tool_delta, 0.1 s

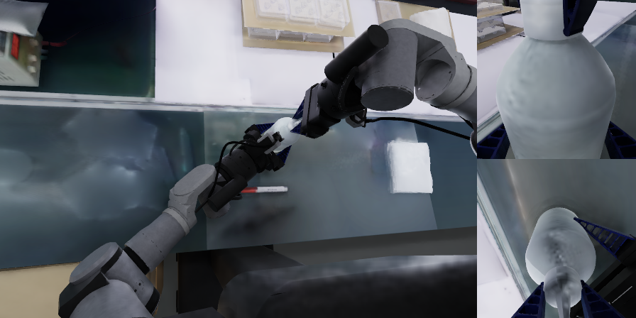R 274 552 213, 1 100 1, -17 1 -99, 31. L 274 643 213, 77 18 61, 62 0 -79, 77. Camera 705, 22 96 20, 98 -22 0

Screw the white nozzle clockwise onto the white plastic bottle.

R500500500500500500491 L500500500500500500491
